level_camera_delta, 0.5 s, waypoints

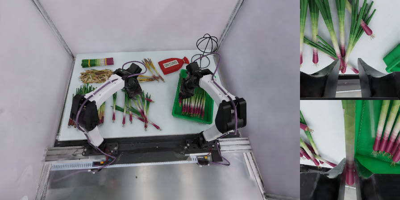R 182 843 453, -28 94 18, 93 31 -18, 13. L -81 834 450, 13 96 23, 91 -21 36, 34. Camera 963, -1 89 45, 100 1 0

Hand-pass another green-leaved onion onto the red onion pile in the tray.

R519554497493509474498 L480537488489488524499
